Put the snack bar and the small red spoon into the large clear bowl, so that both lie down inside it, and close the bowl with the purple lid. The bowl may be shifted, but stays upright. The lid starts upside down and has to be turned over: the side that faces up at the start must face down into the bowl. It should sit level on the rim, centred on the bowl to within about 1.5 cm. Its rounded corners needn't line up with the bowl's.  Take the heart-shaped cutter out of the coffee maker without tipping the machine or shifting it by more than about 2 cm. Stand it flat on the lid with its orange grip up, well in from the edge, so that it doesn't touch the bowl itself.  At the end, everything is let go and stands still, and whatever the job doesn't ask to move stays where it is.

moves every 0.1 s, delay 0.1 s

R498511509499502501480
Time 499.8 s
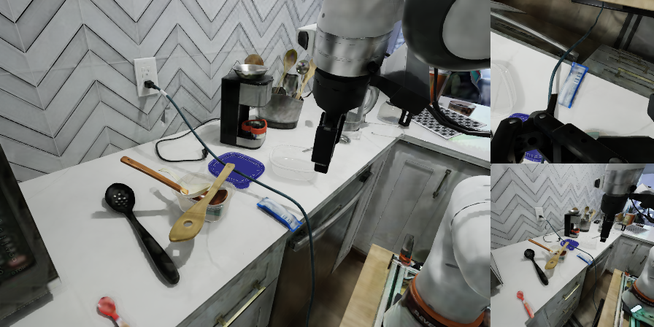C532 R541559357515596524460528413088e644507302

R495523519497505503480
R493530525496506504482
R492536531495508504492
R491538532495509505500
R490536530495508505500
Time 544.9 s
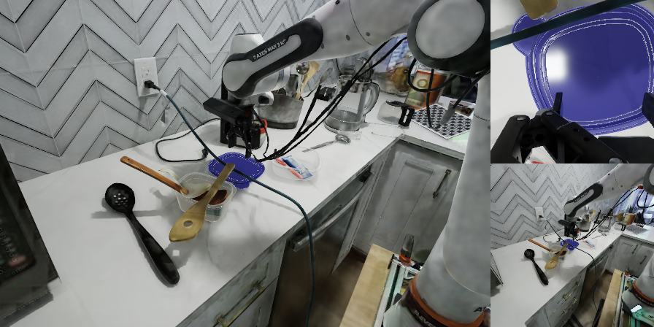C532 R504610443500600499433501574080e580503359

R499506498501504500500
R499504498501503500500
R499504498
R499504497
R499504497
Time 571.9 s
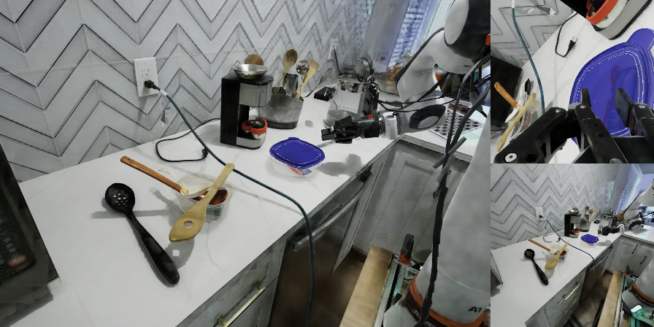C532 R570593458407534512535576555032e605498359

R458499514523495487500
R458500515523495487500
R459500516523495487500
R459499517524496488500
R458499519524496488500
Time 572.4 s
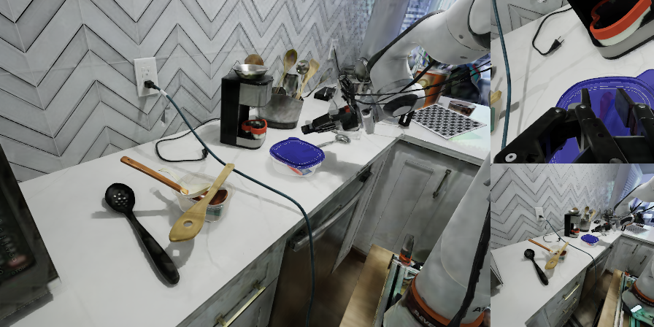C532 R554593463414547518543549576032e606496352

R458500519523496489500
R470501514516497492500
R473501515515498493500
R476500517514498493500
R475499518514498494500
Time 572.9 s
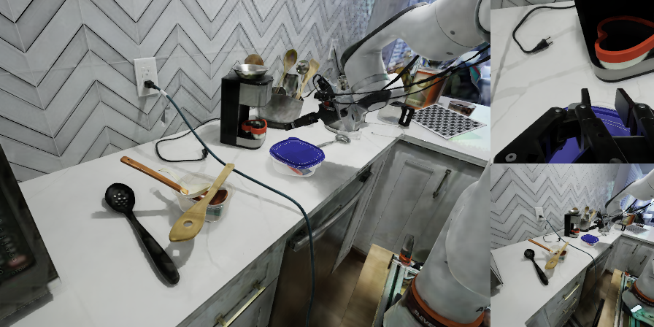C532 R543593468420554526544523587032e604495350

R479499515510498496500
R480501514508499496500
R483503514508499497500
R484504514507499497500
R484505513506499497500
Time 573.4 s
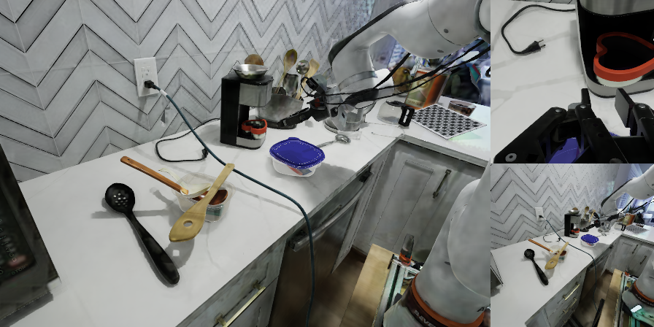C532 R538592470422555531543511589032e602495350

R484506514506499497500
R484506514505499497500
R484507514505499497500
R485507514504500497500
R488508513503500498500
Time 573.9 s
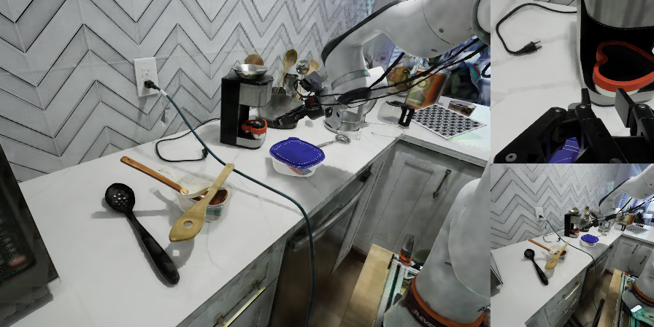C532 R534591471424556534542502591032e601495350

R490508511
R492508510
R493507510
R493507510
R493507510
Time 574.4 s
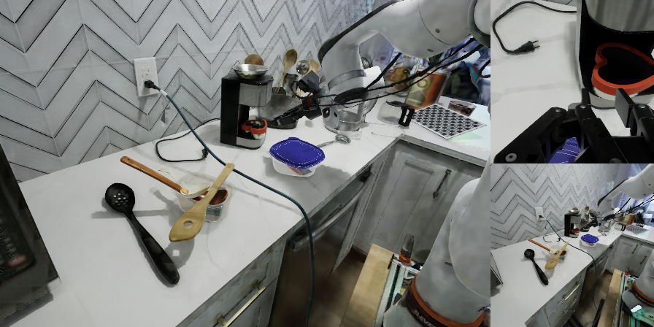C532 R533591472425556535542500591032e599496351

R494507508
R495506506
R497503503
hold
R500497499
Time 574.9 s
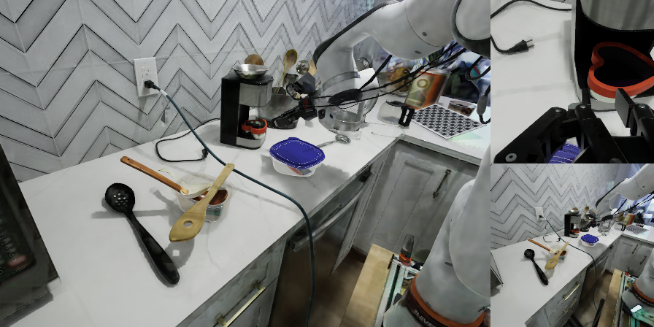C532 R531594475426557535543500590032e596497353

R501496498
R501496498
R501497497
R501498497
R501498497
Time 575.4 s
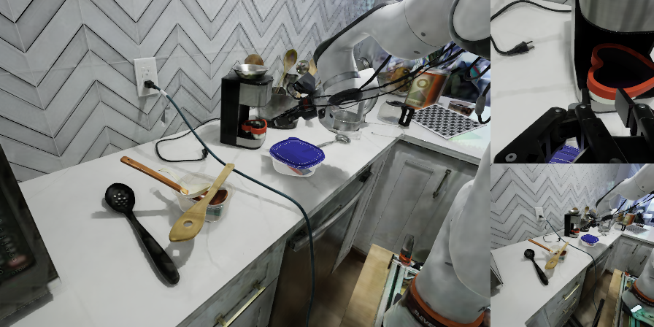C532 R531593475425556535542500591032e596497353

R501498497
R501498497
R501499497
R501500497
R501501497
R501502497
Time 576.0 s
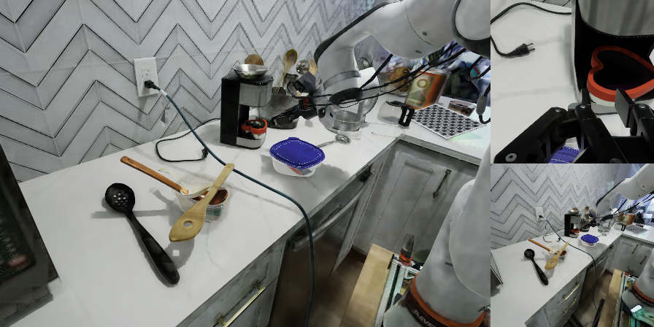C532 R531593475425556535542500591032e596497353

R501502498
R501501498
hold
hold
hold
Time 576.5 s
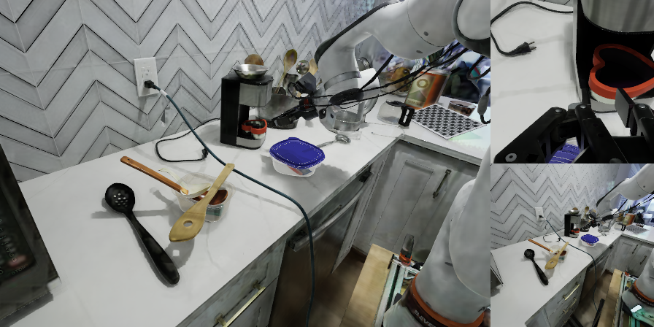C532 R531593474425556535542500591032e596497354

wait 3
R491505506500493500500
R482510511500486500500
R476516517500483499500
R476521524500485498500
R480522524500490497500
R482523521500494496500
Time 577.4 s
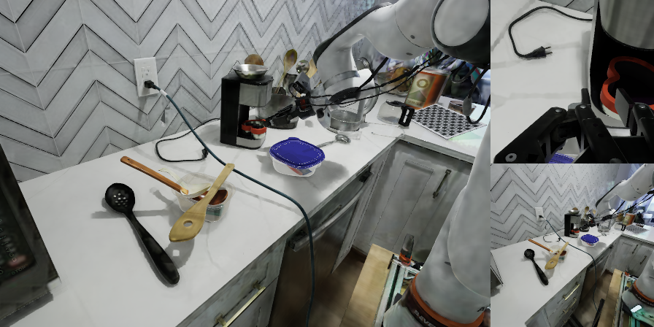C532 R525594475419554522527501596032e592499358

R483521517500496497500
R484518515500497498500
R487513513
R488511513
R489510512
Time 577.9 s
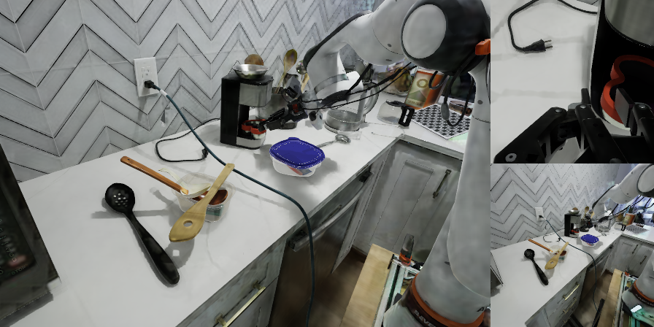C532 R521599477419556519523500597032e586502363

R488510512
R487511512
R487511512
R489511511
R491510511
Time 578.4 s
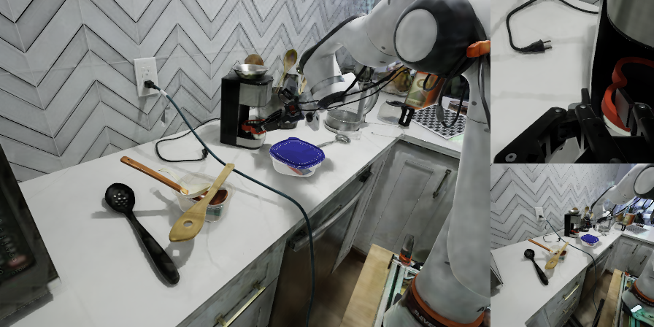C532 R519601478419556519523500597032e584503364

R493508510
R494507510
R494507509
R494507509500501500468
R495506509500501500468
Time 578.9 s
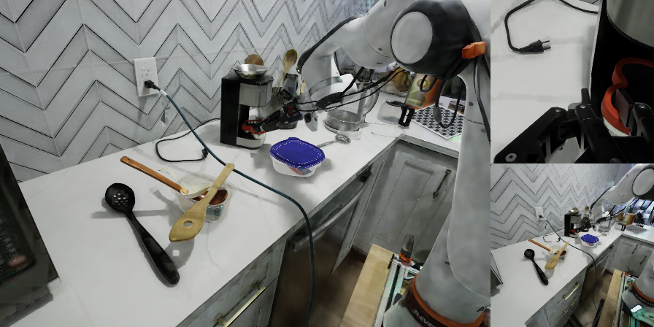C532 R518602479419556519523500597030e583504365

R497504507500501500470
R498504503500500499480
R499504500500500499488
R499504499500500499488
R499504499500500499488
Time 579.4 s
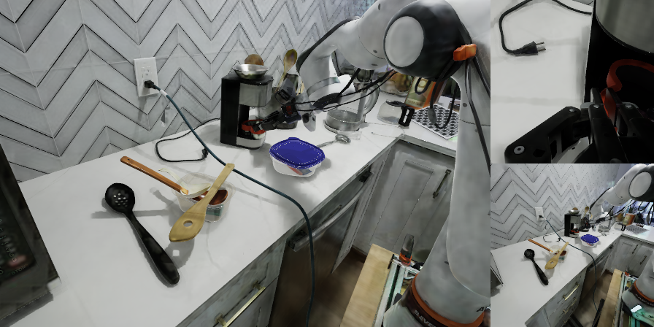C532 R518602481419556520524500597012e583505366

R499503499
R499503499
R499503499
R499503499
R499503499
R499503499
R499503499
R499503499
R499503499
R499503499
R499503499
R499503499
R501497498
R503490498
R514486494
R526483489
R539478485
R549473479499499500490
R546472476
R544471468498498502490
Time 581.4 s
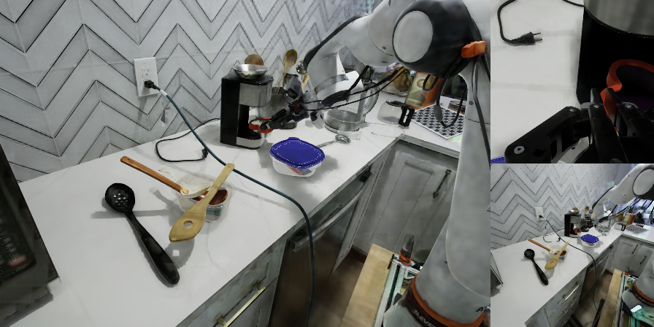C532 R528599480421558520523498597012e587503364

R542473461498498503490
R538475458498497502490
R535479451498497503490
R532481445498497503490
R528484443498497503490
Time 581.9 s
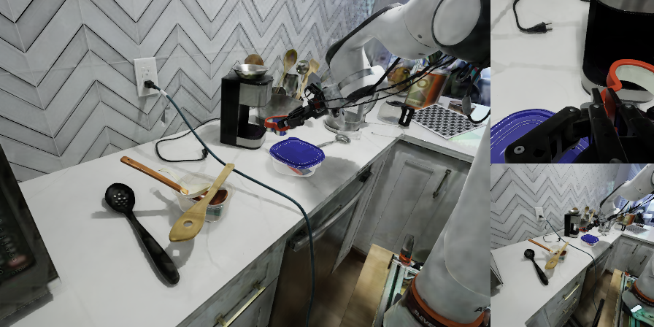C532 R539594473421558518522499598012e597498357

R525487439499497503490
R523489439500497502490
R521491441500497502490
R517492452
R514492458
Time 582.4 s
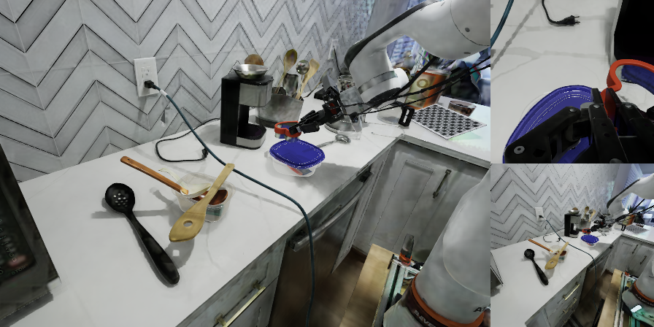C532 R547593458419557514518501598012e608494346

R513494463
R512495466
R511496468501499500490
R510495471
R509495474
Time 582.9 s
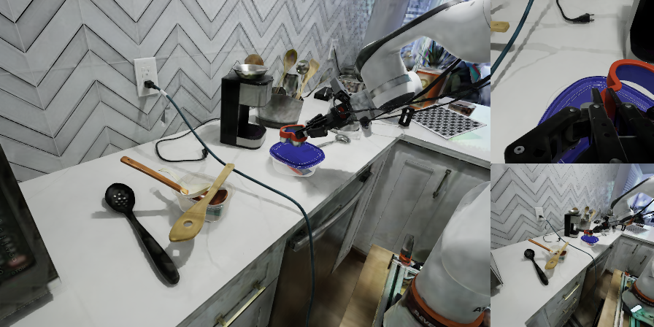C532 R550592448418556513516501599012e616494339

R508496476
R507496477
R507497478
R507497480
R506497483
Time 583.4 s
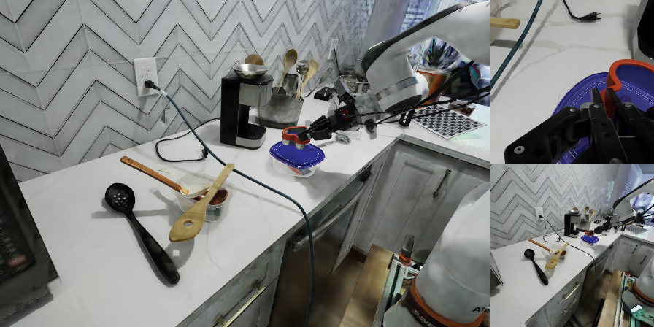C532 R552592444418556513516500599012e619494335

R505497485
R504497487
R504497488
R504497488
R504498489
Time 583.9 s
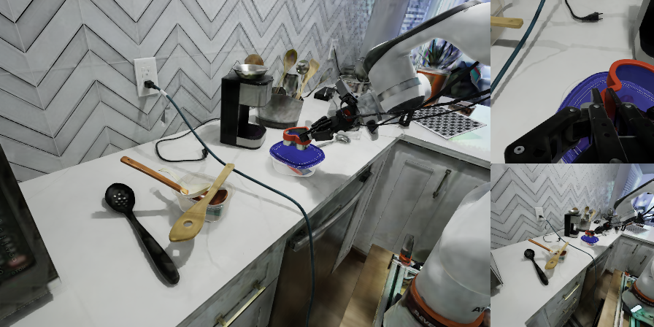C532 R552592443418556513516500599012e620494333

R503497490
R501496492
R500496496
R500498498
hold
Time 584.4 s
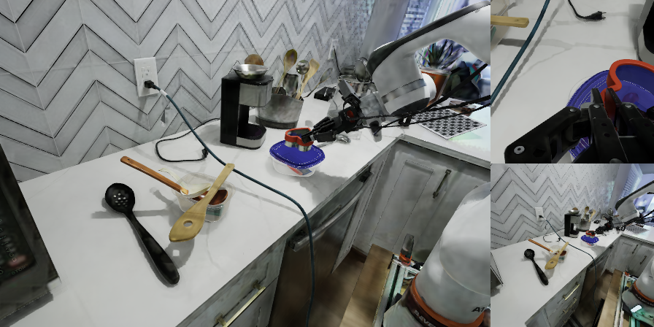C532 R553591440418556514516500599012e623494330

R500502502
R500502502
R500502503
R500502503
R500502503
R500502503
R500502503
R500501503
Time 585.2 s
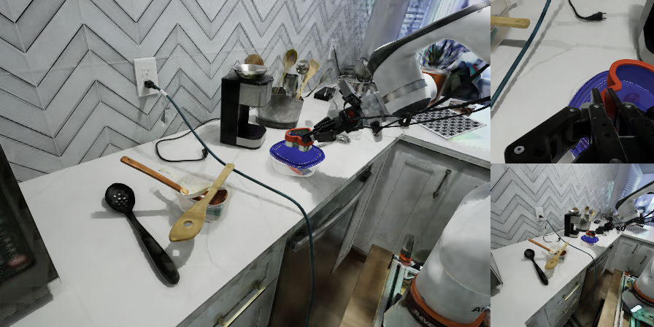C532 R553591440418556514517500599012e623494330

R500500503
R499498503
R499498502
R499498501
hold
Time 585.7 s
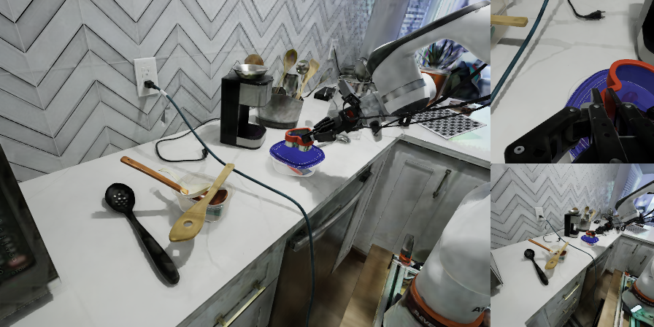C532 R553591441419556514517500599012e623494331

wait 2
R499507499
R499512499
R499516499
R499514499
R498513499
R498511499
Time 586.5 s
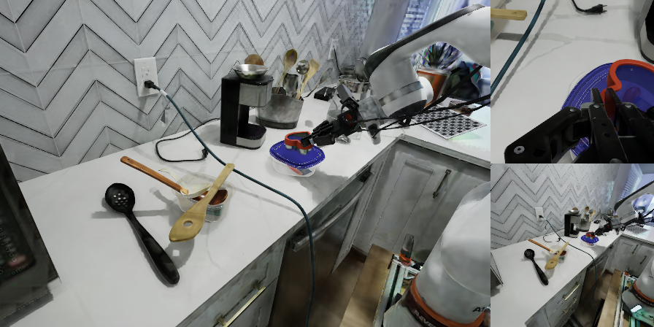C532 R553595441419558513516501599012e621494333

R498509499
R499509499
R499509499
R499509499
R498506499
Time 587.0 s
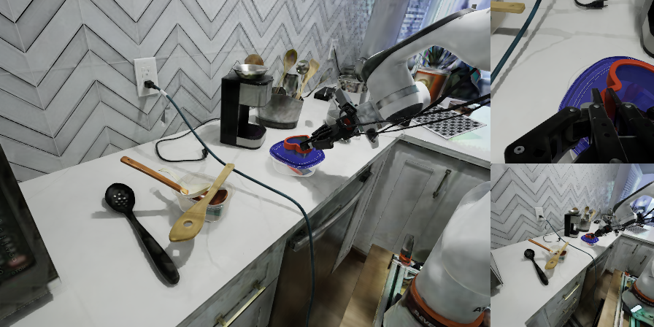C532 R553598441419558513516501599012e620494335

R498504498
R498502498
R499502498
R499502498
R499502498
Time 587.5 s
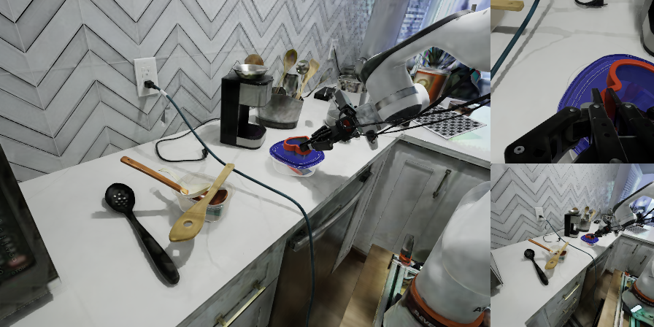C532 R553599441419557513516501599012e619494336

R499502498501499502519
R499501497500499501519
R499501497500499501518
R499500498500499501510
R500499498
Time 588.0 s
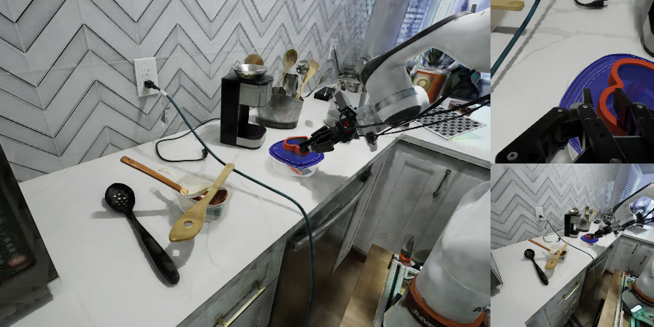C532 R553600441418556513516500599030e619494336

hold
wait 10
R503491499
R506482499
R514473498
R521466497
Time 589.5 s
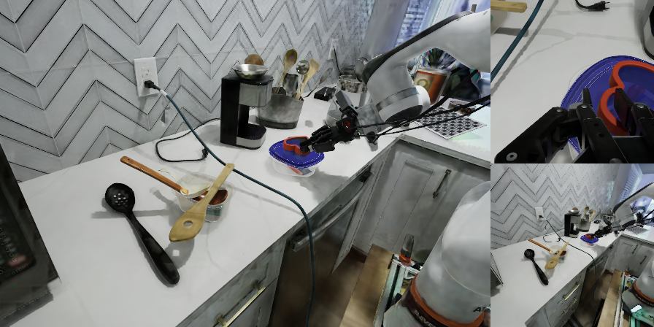C532 R554598441418556512515499599030e621494334

R533461495
R541460493
R547460492
R550460491
R536471493
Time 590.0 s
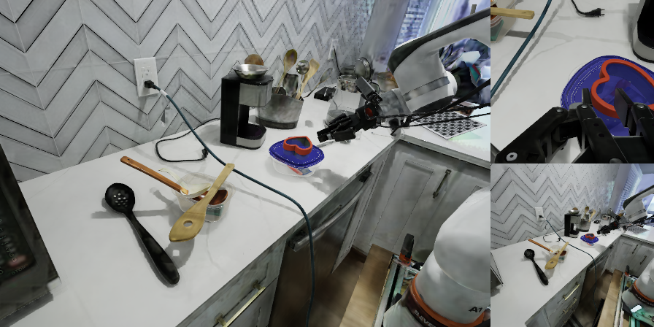C532 R568585438418555512514499599030e627496324

R521481496
R507492499
R501499500497501497500
R500501500497501497500
R500501501497501497500
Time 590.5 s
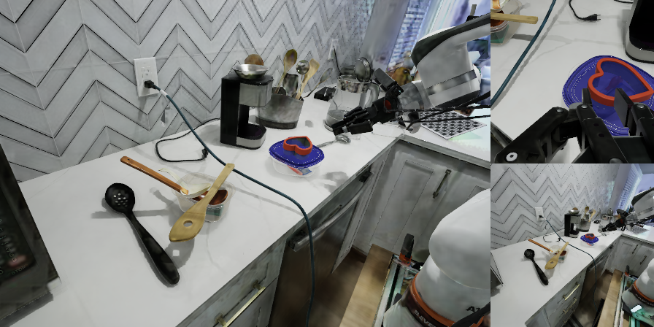C532 R573580437417554513515499599030e630497318

hold
R500499503
R501499503
R501500503
R502501502
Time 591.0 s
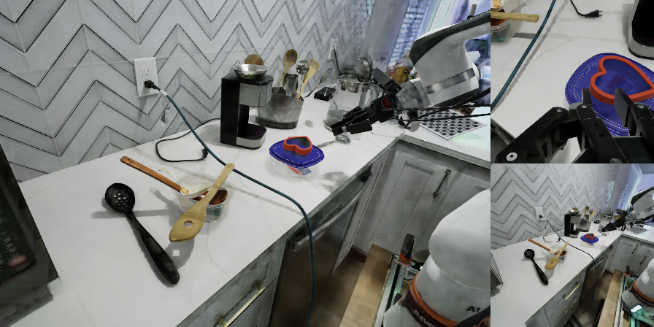C532 R573580437418556512516501599030e630497318

R502501502
R501501502
R501501502
R501502501
R501502501
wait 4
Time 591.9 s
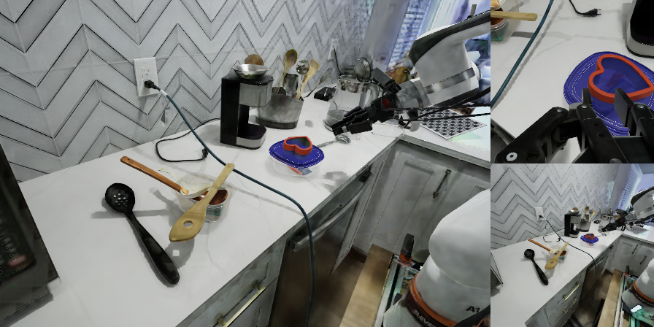C532 R573580437418556513516501599030e629497318

hold
hold
hold
hold
hold
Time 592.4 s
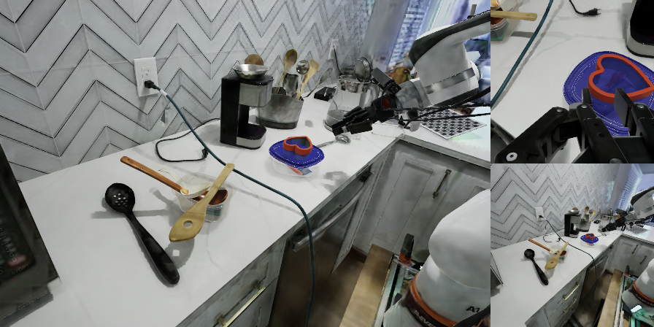C532 R573580437418556513516501599030e629497318

done
